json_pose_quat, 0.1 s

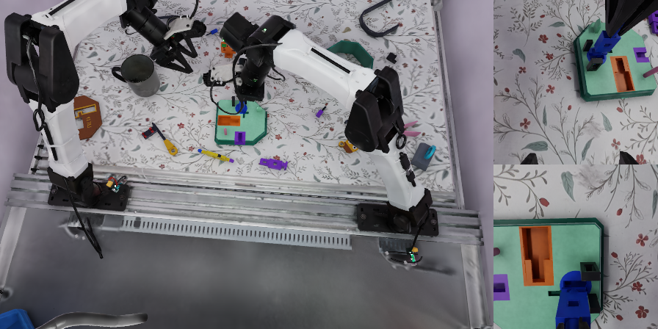R 278 20 95, -1 24 -97, 100 4 0, 9. L 345 162 133, -19 -66 -72, -98 8 19, 53. Camera -154 -21 854, 31 2 -95, 8 -100 1
{"right": {"position": [0.278, 0.020, 0.095], "rotation": [0.090, -0.688, -0.715, -0.084], "gripper": 0.009}, "left": {"position": [0.345, 0.162, 0.133], "rotation": [0.325, 0.653, -0.660, 0.180], "gripper": 0.053}}

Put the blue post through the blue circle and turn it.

{"right": {"position": [0.279, 0.020, 0.087], "rotation": [0.089, -0.688, -0.715, -0.087], "gripper": 0.000}, "left": {"gripper": 0.054}}
